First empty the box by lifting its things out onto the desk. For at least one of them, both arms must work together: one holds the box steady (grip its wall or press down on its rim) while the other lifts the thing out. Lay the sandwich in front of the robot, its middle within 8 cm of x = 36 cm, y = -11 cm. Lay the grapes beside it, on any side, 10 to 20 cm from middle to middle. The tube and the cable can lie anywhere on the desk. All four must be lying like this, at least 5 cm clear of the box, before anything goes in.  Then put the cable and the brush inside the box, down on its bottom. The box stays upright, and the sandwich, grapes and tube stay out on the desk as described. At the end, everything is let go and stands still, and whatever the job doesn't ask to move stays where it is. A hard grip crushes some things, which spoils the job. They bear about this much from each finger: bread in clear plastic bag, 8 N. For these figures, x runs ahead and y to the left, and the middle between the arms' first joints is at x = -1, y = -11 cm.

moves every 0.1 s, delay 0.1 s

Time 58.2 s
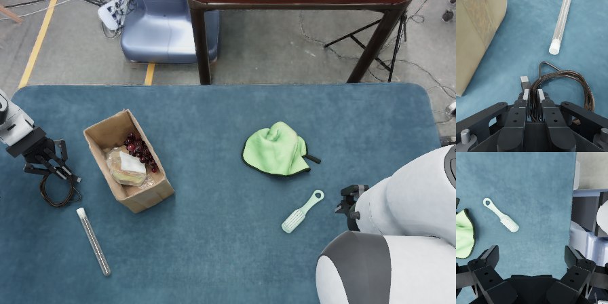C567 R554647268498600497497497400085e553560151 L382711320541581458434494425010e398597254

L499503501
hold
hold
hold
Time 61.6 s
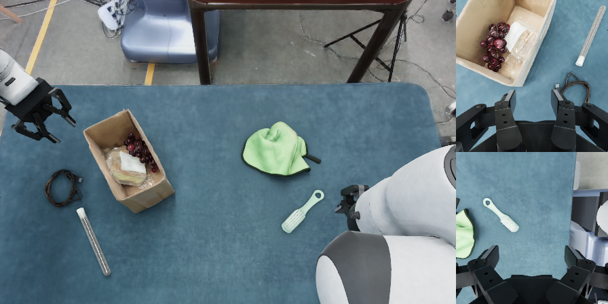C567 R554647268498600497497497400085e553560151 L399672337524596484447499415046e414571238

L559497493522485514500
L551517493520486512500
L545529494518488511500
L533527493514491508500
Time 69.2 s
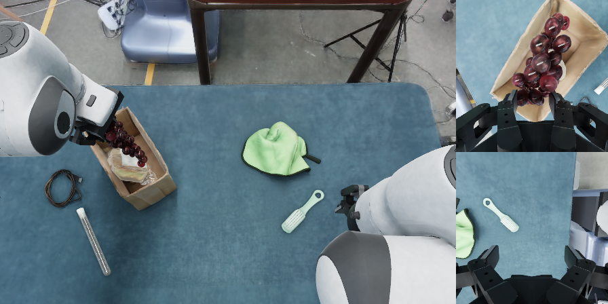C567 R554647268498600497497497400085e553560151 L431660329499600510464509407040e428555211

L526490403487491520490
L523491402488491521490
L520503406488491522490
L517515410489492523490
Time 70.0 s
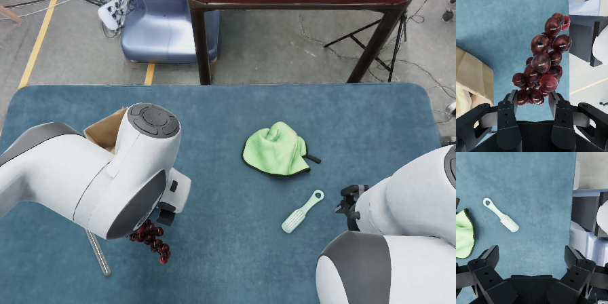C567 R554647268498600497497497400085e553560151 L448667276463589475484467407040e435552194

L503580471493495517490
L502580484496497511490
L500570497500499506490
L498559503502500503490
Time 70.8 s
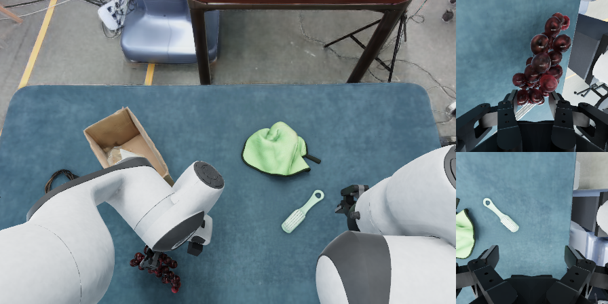C567 R554647268498600497497497400085e553560151 L450701263450578462495454411040e439560221

L498507510505501501490
L498505510505501501490
L498505509504501501490
L498505508504501501490
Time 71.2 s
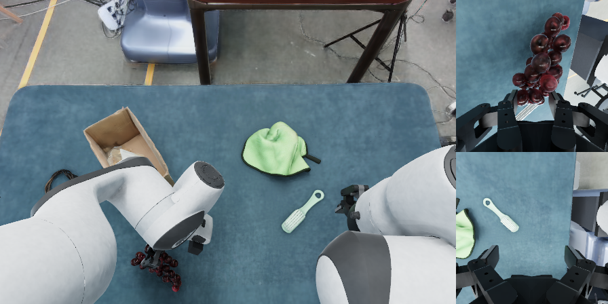C567 R554647268498600497497497400085e553560151 L450702264450578463495455411040e439560222

L498505506503500501490
L499504503
L500503501
hold
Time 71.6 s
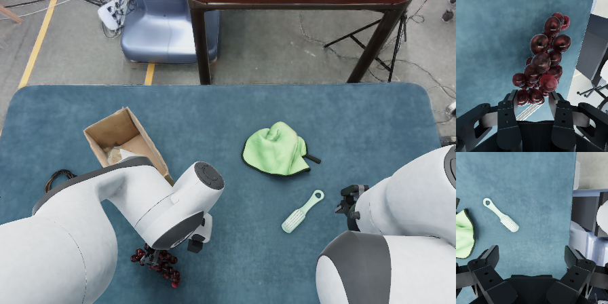C567 R554647268498600497497497400085e553560151 L449703265449579465495457410040e440560223

hold
hold
hold
R500500500500500500460 L500500501500500500540
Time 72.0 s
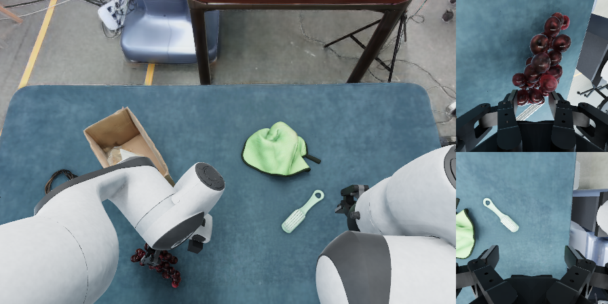C567 R554647268498600497497497400085e553560151 L449703265449579466495457410040e440560223

R500500500500500500460 L500500501500500500540
R500500500500500500460 L500500501500500500540
R500500500500500500460 L500500500500500500537
R500500500500500500463 L500499499500500500527
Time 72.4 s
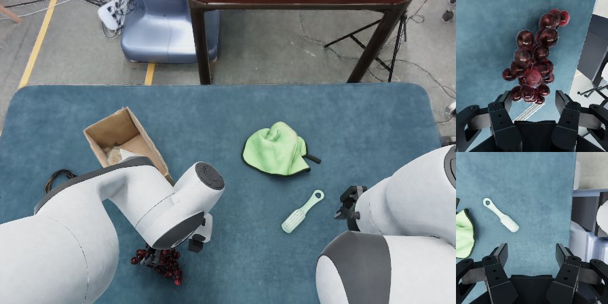C567 R554647268498600497497497400054e553560151 L449703266449579466495458410067e440561223

R500500500500500500472 L500499499500500500518
R500500500500500500482 L500499499500500500509
R500500500500500500491
hold
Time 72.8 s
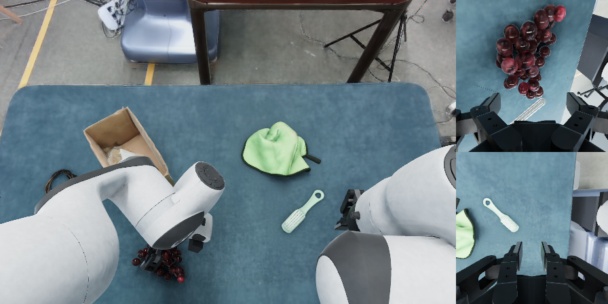C567 R554647268498600497497497400026e553560151 L449703266449579466495458410085e440560223

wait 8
L502489501
L505479502
R491501505499498501500 L509461505
R483502510499497502500 L513445507
R464505521498493504500 L513435512501499498500
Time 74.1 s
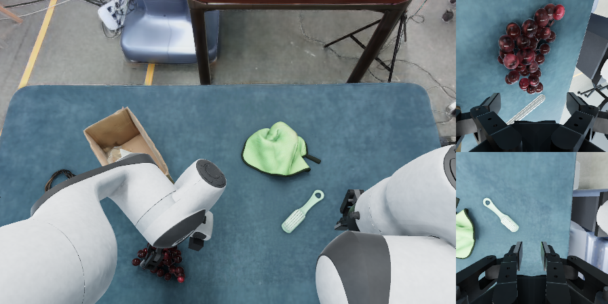C567 R554647268498600497497497400026e553559152 L450699267448579467496459409085e440559220

R447506532497490506500 L510430516503498496500
R433508544496487508500 L497431529508494491500
R425510551495485509500 L486433539513490487500
R422511555495485510500 L472447553516485484500
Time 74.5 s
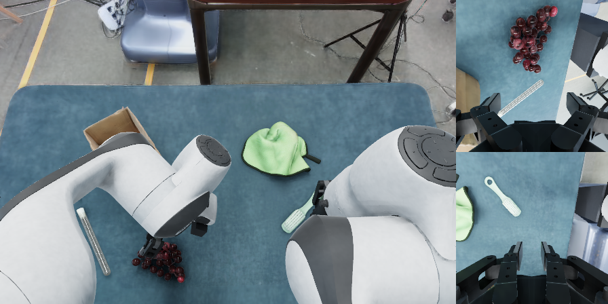C567 R537649274492600494508495400026e554556163 L453679276453584473498468405085e437555208

R421513558495485511500 L463460563518482481500
R421513558495484511500 L460482572518482480500
R421513559496484512500 L461499576517482479500
R420513559496484512500 L464510577515483480500
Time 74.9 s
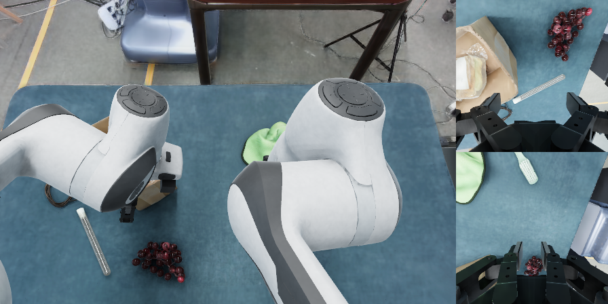C567 R515651287483598488524492403026e552552184 L440668297473595485512488401085e433553203

R420513559497485512500 L467515578514483480500
R419513558497485512500 L472516572511485481500
R419513558498485512500 L476515565509487483500
R425515551498486512500 L483512551507491487500
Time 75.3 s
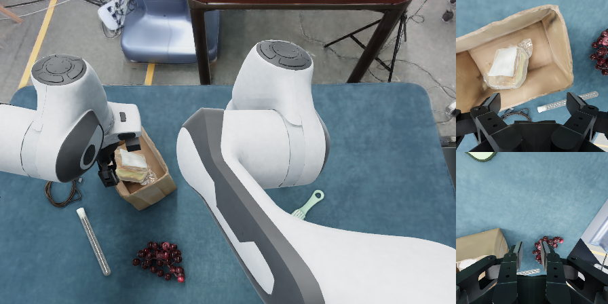C567 R493654301475595482539493408026e546554205 L430671317492600496529499404085e429555211

R431518544498487512500 L489509540505494490500
R438526531498488511500 L496505526503497493500
R443533520498489510500 L499503516501499495500
R450538509499491509500 L500501510501500496500
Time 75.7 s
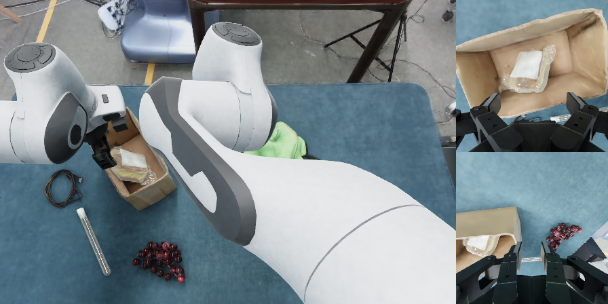C567 R475661309468592477550495414026e540560220 L428673325498600500534500406085e428557217

R455540503500492508500 L500501507500501497500
R465533502500494507500 L500501506500501497500
R473525502501495506500 L499502506500501497500
R483514505501497505500 L499502505
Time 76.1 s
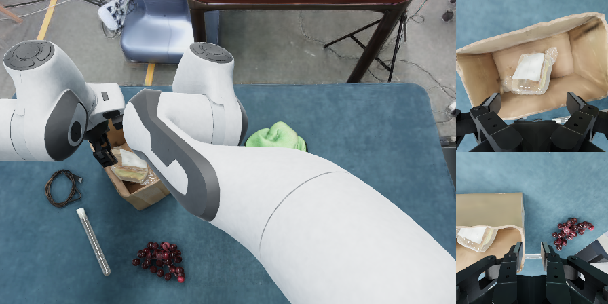C567 R464672308465590473556497417026e536564227 L428672326499600500534500406085e428558218

R489506508502499504500 L498502503
R493501508502500503500 L499501502
R494499508502500503500
R494500507
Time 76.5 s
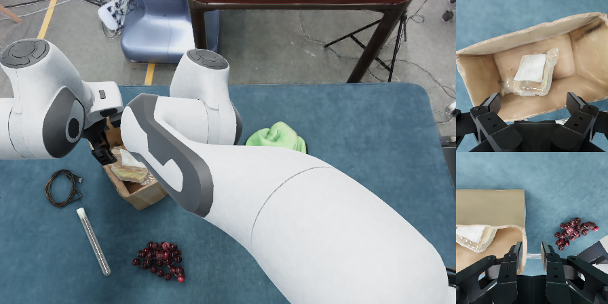C567 R463673308465590473557498418026e536566229 L427673327501600500534500406085e427558219

R494500507
R495501506
R497502504
R498502502
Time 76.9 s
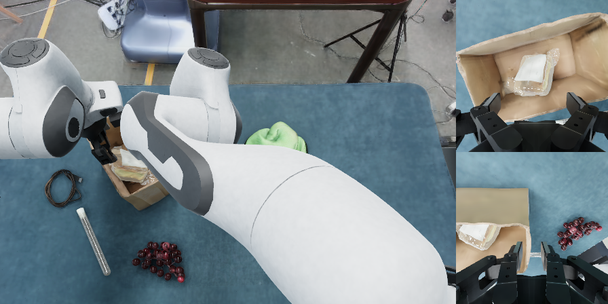C567 R462672309463589474557500418026e536566229 L427673327501600500534500406085e427558220

R499502501
hold
hold
hold
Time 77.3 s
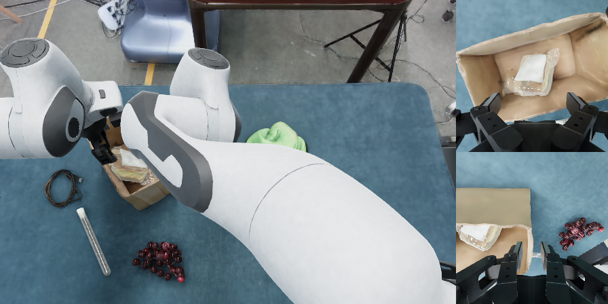C567 R461673310463589474557500418026e535566230 L427673327501600500534500406085e427558220

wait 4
R496508496 L501503500494500501500
R491517493 L503507501487501502500
R487526491 L505512505478501504500
R486533488499501499500 L506518513471502505500
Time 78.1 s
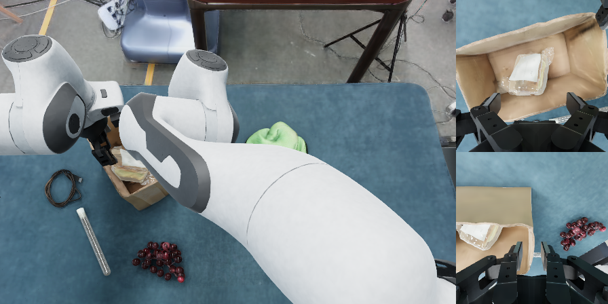C567 R460675309462589474557501418026e535567230 L428673325501600493533493406085e427559222

R488532488 L504524518473502506500
R490528489 L501528521478501507500
R494518493 L498539519486500506500
R498509495 L495546515492499505500
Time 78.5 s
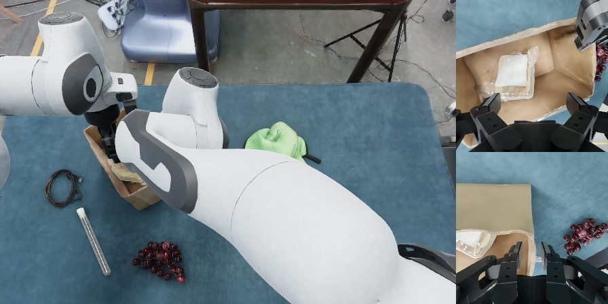C567 R456683307462589473557500418026e533569233 L431677326499595469531471409085e428567235

R500503497 L493550511496499505500
R501500497 L492551508498499505500
R501500497 L492546508500500505500
R501500497 L491540507501500505500
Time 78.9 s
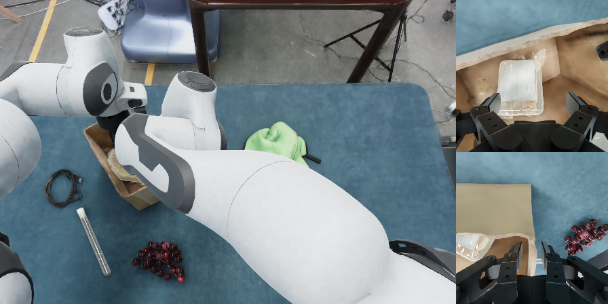C567 R455685307462589473557500418026e532570234 L432693327499593463531465412085e428575245

R501500497 L490532505501500505500
R501500497 L489526503502500505500
R502500497 L487522501502500505500
R502499498 L486521499502500504500
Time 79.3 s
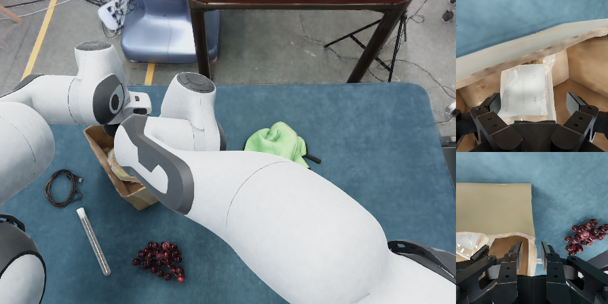C567 R455685306462589473557500418026e532570234 L432700327498593463531465412085e428578248

R503498499 L485520497502499504500
R503498499 L485520496502499504500
R502498499 L487516497502500504500
L488513498501500504500
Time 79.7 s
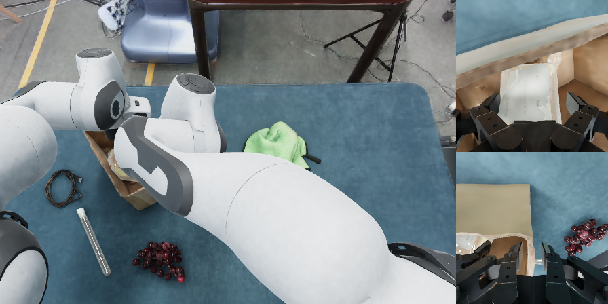C567 R456685306463589474557499418026e532570233 L430704326498593463532466412085e428579249

L489510498501500504500
L489509499501500504500
L489508499501500504500
L490508499501500504500
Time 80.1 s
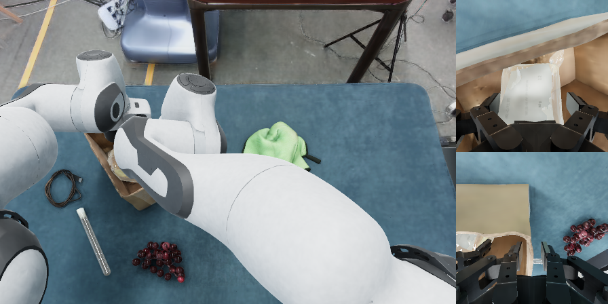C567 R456685305463589474557499418026e532569233 L430705326498593463532466412085e428579249

L492507500501500503500
L495504501
L497502502
L499500502
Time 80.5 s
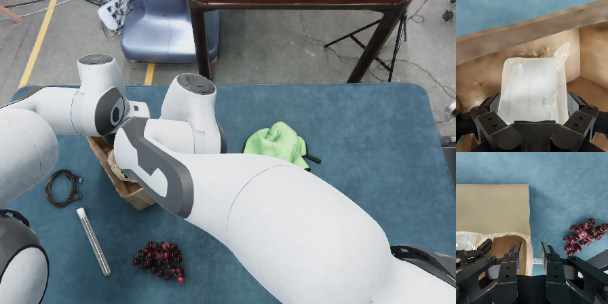C567 R456685305463589474557499417026e532569233 L428707325495593464532467411085e428579249

L500499501
hold
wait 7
R499500501500500500474 L501499500500500500488
R499500501500500500474 L501499500500500500488
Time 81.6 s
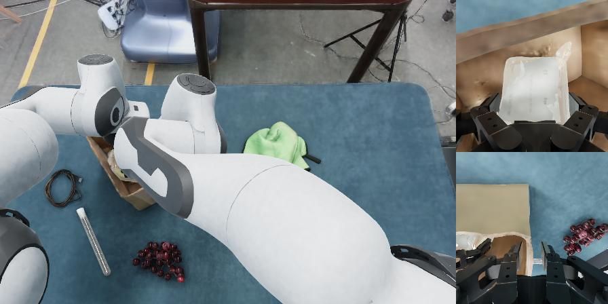C567 R456685305463589474557499417023e532569233 L428707325495593464533467411081e427579249

R499500501500500500478 L500499500500500500491
R500501499500499500487 L500499500
R500501498500499500494
R500501498500499500494
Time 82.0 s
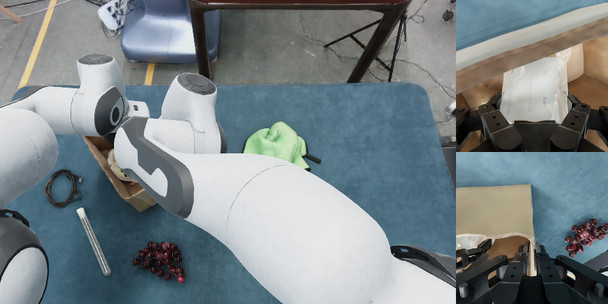C567 R456685306462589475556500417006e532569233 L428706326495593464533468411073e427579249

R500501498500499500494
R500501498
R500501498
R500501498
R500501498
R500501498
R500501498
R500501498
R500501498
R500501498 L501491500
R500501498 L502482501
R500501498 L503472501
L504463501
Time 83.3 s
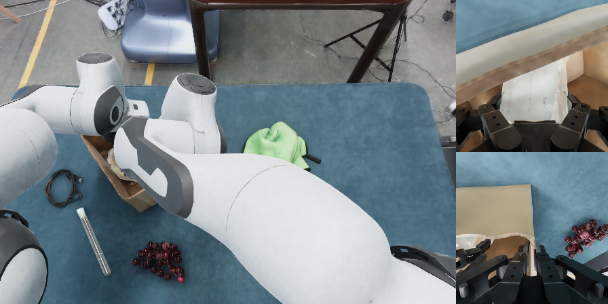C567 R456685306462589475557500418006e532569233 L427704326495593464533468411073e428578248

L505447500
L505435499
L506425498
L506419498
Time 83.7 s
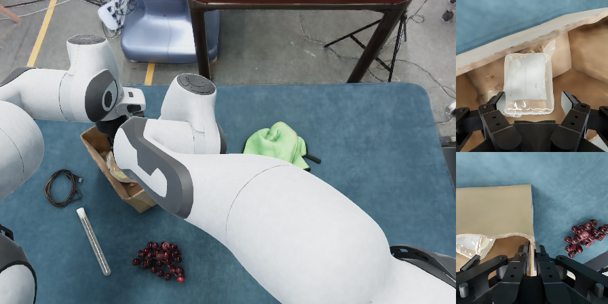C567 R456685306463589475557500418006e532569233 L428688327494593464533468411073e428573243

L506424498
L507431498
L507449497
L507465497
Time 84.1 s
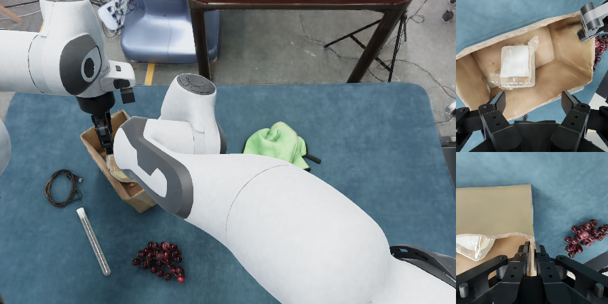C567 R456685306463589475557500418006e532569233 L428668328493594465533469411073e428568237

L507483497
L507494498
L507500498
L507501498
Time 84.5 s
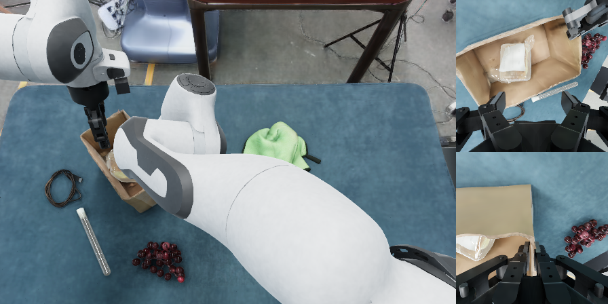C567 R456685306463589475557500418006e532569233 L428661328493594465534470411073e428567235

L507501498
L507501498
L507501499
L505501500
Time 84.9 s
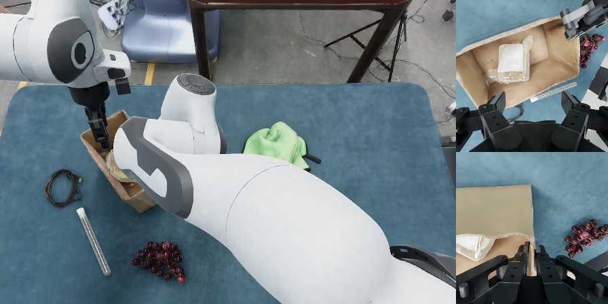C567 R456685306463589475557500418006e532569233 L429661327494593464533468411073e428567235

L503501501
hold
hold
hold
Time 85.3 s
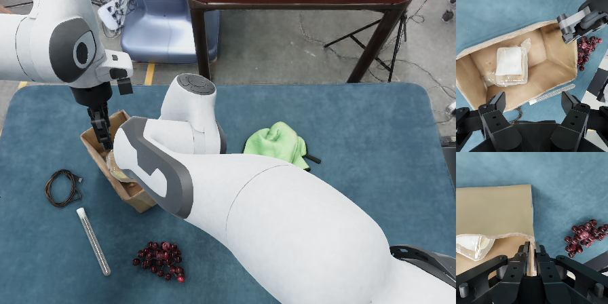C567 R456685306463589475557500418006e532569233 L430662327495593464533468411073e428567235

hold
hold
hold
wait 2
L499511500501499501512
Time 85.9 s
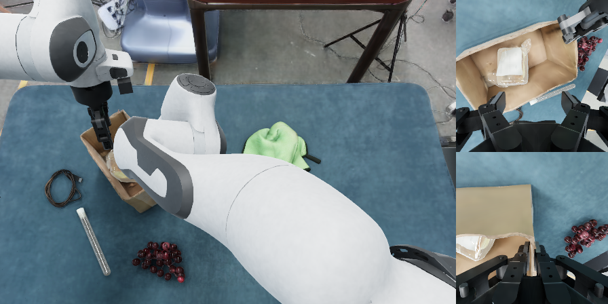C567 R456685306463589475557500418006e532569233 L430662327495593464532467411073e428567236

L500522501501498501512
L501542502502497502509
L502558504503496504500
L503566503503496504500
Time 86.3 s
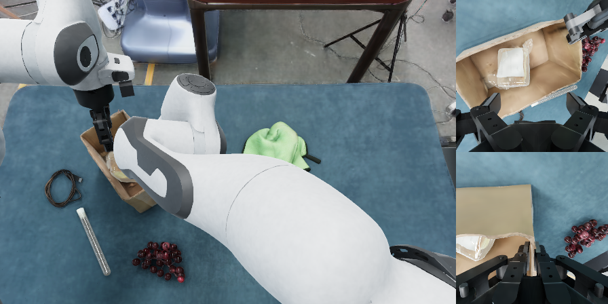C567 R456685306463589475557500418006e532569233 L430669328495593464533467412085e428569238

L503566502502497504500
L501562502502498503500
L499557503503498503500
L497550502503499503500
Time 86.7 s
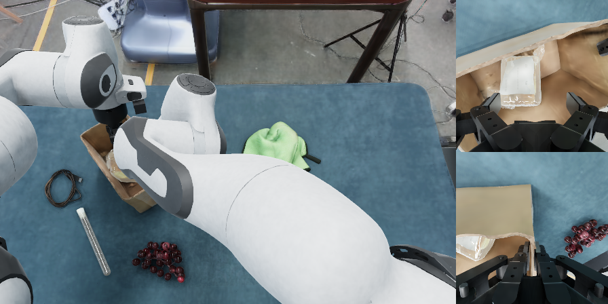C567 R456685306463589475557500418006e532569233 L431688328495593463535467412085e429574244

L497545501503499503500
L495535499503499503500
L494527497503499504500
L492521494503499504500
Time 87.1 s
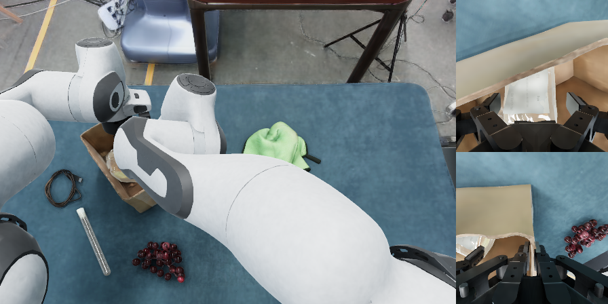C567 R456685306463589475557500418006e532569233 L430700328496593463536467413085e428578248

L491517493504499504500
L490516492504500503500
L490515492504500503500
L492511493503500503500
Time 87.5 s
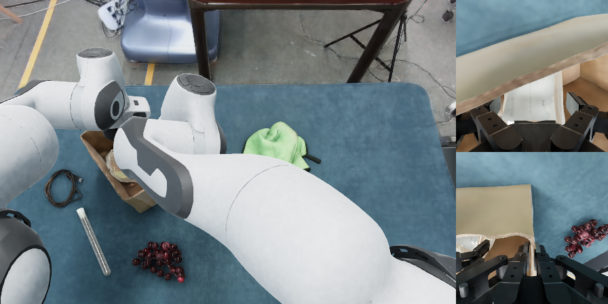C567 R456685306463589475557500418006e532569233 L428705326496593463537467413085e428579249

L494507495503501503500
L496504498503501503500
L497503499503501503500
L497502500503501503500
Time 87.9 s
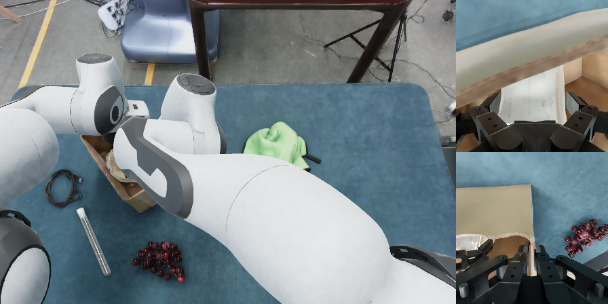C567 R456685306463589475557500418006e532569233 L428706325496593463537467413085e428579249

L497502500503501503500
L498502499503500502500
L499500498
L501498497
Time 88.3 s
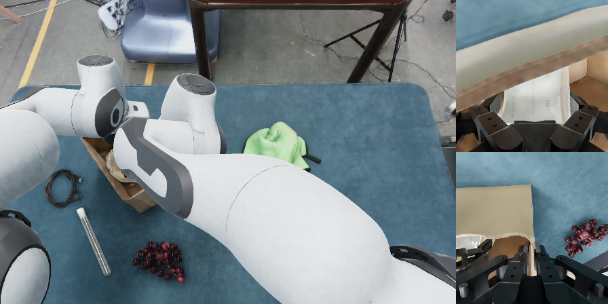C567 R456685306463589475557500418006e532569233 L427707326493594465537470412085e428579249

L501496497
L501495498
L501496499
hold
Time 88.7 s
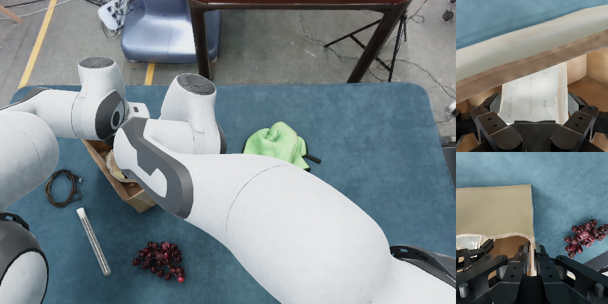C567 R456685306463589475557500418006e532569233 L427706325493594466537471412085e428578248

hold
L499502500
L499502501
L499502501
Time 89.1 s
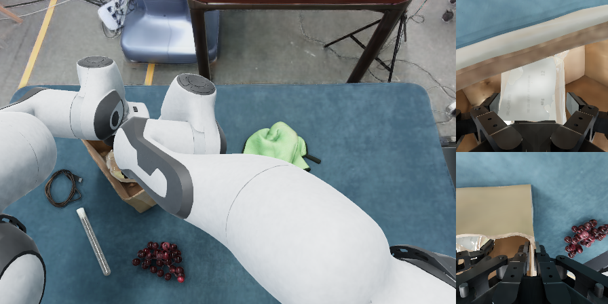C567 R456685306463589475557500418006e532569233 L427706324493594466537471412085e428578248

L500502501
L501502502
L501502502
L500502502
L500502502
L500502502
L499503502
L499505502
L499504502
L499503502
